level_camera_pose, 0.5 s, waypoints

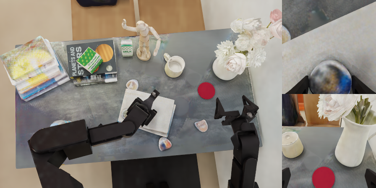R 347 787 104, -9 36 93, 100 0 9, 99. L 18 903 82, 18 95 26, 79 2 -61, 55. Camera 1002, 0 99 16, 100 0 0
R587697276491536593600500509099 L504726270518595526579502439055

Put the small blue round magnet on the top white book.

L506727269518595524579500438069
